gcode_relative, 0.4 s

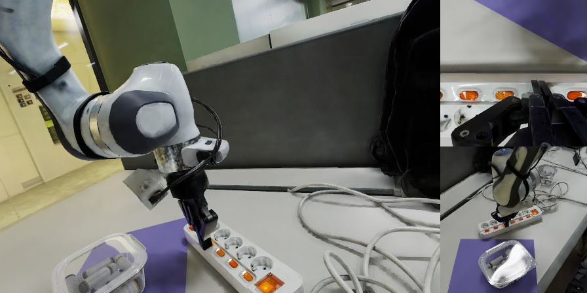R 515 -21 49, -1 0 -100, 49 87 -1, 0. Camera 178 -322 352, 82 52 -25, 47 -85 -22

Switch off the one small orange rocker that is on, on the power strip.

G91 G1 X0.0 Y-0.1 Z0.3 A0.0 B0.0 C0.0 S0.3
